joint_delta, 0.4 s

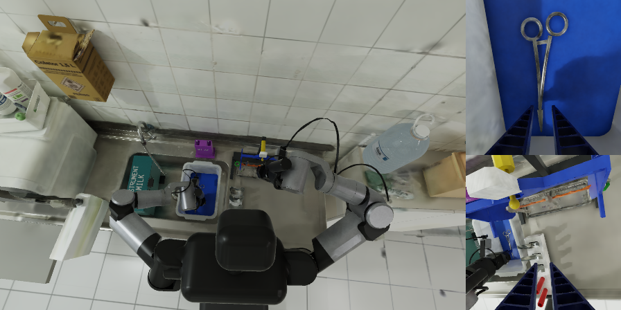R joints -105 -79 56 -121 -112 85 2, 322 -120 393, 26 21 -94, -27 -92 -28, 18. L joints -62 68 -85 -122 57 64 15, 274 208 36, 11 -1 -99, -7 -100 0, 25. Camera 53 12 1326, 37 0 -93, 2 -100 1

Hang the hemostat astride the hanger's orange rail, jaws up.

L501498494517505486530501
